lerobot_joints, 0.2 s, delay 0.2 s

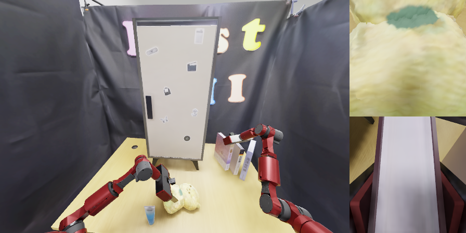R joints 152 -87 -69 -64 3 88 -31, 779 -382 238, 64 15 -76, 24 -97 1, 29. L joints -119 -98 143 -93 -31 86 18, 519 5 100, 9 -52 -85, -99 -16 0, 92. Torso joints 565. Base. Camera 82 2 755, 91 0 -41, 0 -100 1
{"right_j1.pos": 152.1, "right_j2.pos": -87.1, "right_j3.pos": -69.5, "right_j4.pos": -63.8, "right_j5.pos": 3.3, "right_j6.pos": 88.4, "right_j7.pos": -31.2, "right_grip.pos": 32, "left_j1.pos": -118.9, "left_j2.pos": -97.6, "left_j3.pos": 142.9, "left_j4.pos": -93.4, "left_j5.pos": -31.0, "left_j6.pos": 85.7, "left_j7.pos": 18.3, "left_grip.pos": 100, "t1.pos": 564.8, "forward.pos": 0.0, "left.pos": 0.0, "turn_left.pos": 0.0}

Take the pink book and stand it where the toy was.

{"right_j1.pos": 152.7, "right_j2.pos": -87.4, "right_j3.pos": -69.7, "right_j4.pos": -67.1, "right_j5.pos": 2.9, "right_j6.pos": 92.2, "right_j7.pos": -30.6, "right_grip.pos": 0, "left_j1.pos": -120.3, "left_j2.pos": -97.6, "left_j3.pos": 142.3, "left_j4.pos": -96.1, "left_j5.pos": -32.0, "left_j6.pos": 88.7, "left_j7.pos": 16.9, "left_grip.pos": 100, "t1.pos": 564.8, "forward.pos": 0.0, "left.pos": 0.0, "turn_left.pos": 0.0}
